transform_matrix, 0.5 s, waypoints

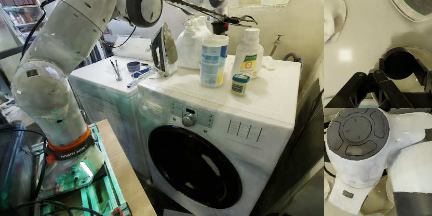R 781 99 94, 9 -16 -98, -91 -42 -1, 49. Camera 90 -485 361, 38 73 -56, 86 -50 -8
matrix: 0.411 -0.907 0.090 0.781 -0.893 -0.420 -0.162 0.099 0.185 -0.014 -0.983 0.094; gripper: 0.049

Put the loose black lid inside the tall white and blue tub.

matrix: 0.279 -0.935 0.221 0.788 -0.772 -0.355 -0.527 0.063 0.571 -0.024 -0.821 0.189; gripper: 0.008
